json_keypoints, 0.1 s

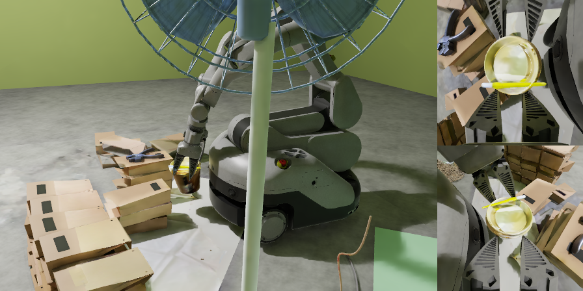R 376 -228 243, 33 38 -86, 76 -65 0, 62. L 456 -102 231, 19 -25 -95, -86 42 -29, 62. Camera 862 1410 936, -33 -88 -34, -93 36 0
{"right": {"points": [335.9, -274.1, 346.5, 344.4, -201.5, 242.8, 406.8, -254.9, 243.1]}, "left": {"points": [433.5, -71.9, 344.3, 420.8, -85.1, 218.8, 491.7, -119.8, 242.3]}}

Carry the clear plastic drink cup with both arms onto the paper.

{"right": {"points": [332.6, -262.7, 355.4, 340.1, -189.6, 252.0, 402.7, -242.7, 251.6]}, "left": {"points": [433.5, -63.9, 356.2, 420.5, -77.1, 230.7, 491.6, -112.0, 254.2]}}
